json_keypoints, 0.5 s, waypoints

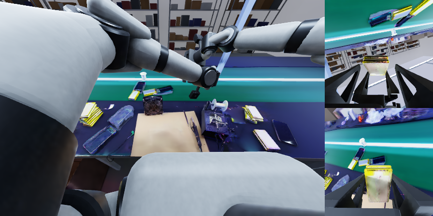R 621 -90 288, 70 33 -63, 22 -94 -24, 61. L 556 -93 249, 88 31 -36, -22 94 25, 85. Base. Camera 65 61 494, 70 -1 -72, -1 -100 0
{"right": {"points": [537.3, -129.4, 363.5, 612.4, -51.8, 297.4, 630.4, -127.9, 277.6]}, "left": {"points": [450.2, -129.2, 292.5, 544.0, -42.8, 262.0, 567.7, -142.2, 235.8]}, "base": [0.0, 0.0, 0.000]}

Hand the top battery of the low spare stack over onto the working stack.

{"right": {"points": [537.3, -128.1, 364.2, 616.7, -69.2, 293.4, 625.7, -107.1, 283.4]}, "left": {"points": [465.4, -126.2, 289.5, 565.3, -66.0, 251.9, 576.7, -113.1, 240.0]}}
